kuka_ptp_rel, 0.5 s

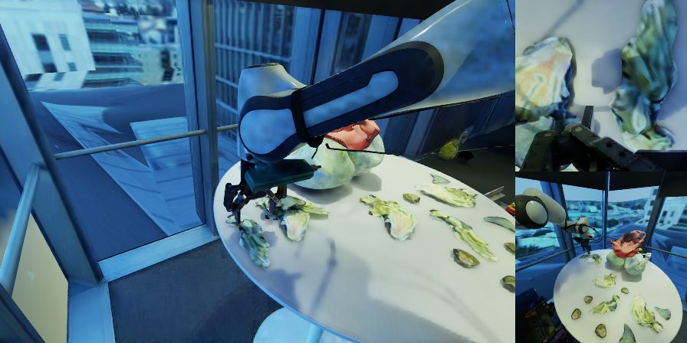R joints 26 61 -5 -61 7 120 28, 713 293 51, 0 -1 -100, 12 99 -1, 88. Camera 312 557 444, 73 -48 -48, -53 -85 5

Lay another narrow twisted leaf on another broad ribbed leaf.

PTP_REL {A1 0.19, A2 1.76, A3 0.43, A4 0.88, A5 -0.36, A6 1.11, A7 -2.18}
GRIP(87.6)
